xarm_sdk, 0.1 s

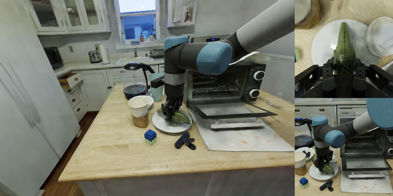R 639 83 44, 0 0 -100, 15 -99 0, 41. Camera 377 410 350, 71 -53 -46, -63 -78 -7
arm.set_servo_cartesian([638.5, 83.1, 44.3, -179.9, 0.0, 8.6])
arm.set_gripper_position(406)

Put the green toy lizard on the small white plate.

arm.set_servo_cartesian([637.8, 82.3, 39.2, -180.2, -0.2, 8.9])
arm.set_gripper_position(4)
